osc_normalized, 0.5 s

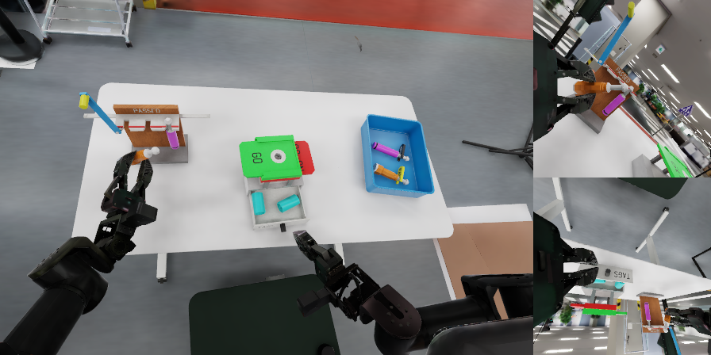R 316 -60 40, 76 31 -57, 53 22 82, 5. L 563 357 131, 97 -22 -10, -23 -69 -68, 26. Camera 176 188 850, 37 -21 -91, -16 -97 16

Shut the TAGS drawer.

[0.000, 0.000, 0.000, 0.000, 0.000, 0.000, 0.88, 0.049, 0.072, -0.035, -0.517, 0.153, 0.184, 1.00]
